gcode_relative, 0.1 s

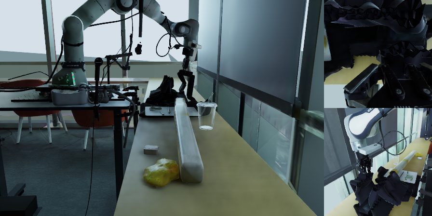R 660 251 212, -18 -1 -98, -1 100 -1, 30. Camera 512 -1566 365, 0 98 -22, 100 0 0

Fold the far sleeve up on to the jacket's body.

G91 G1 X0.0 Y0.0 Z0.0 A0.0 B0.0 C0.0 S0.1
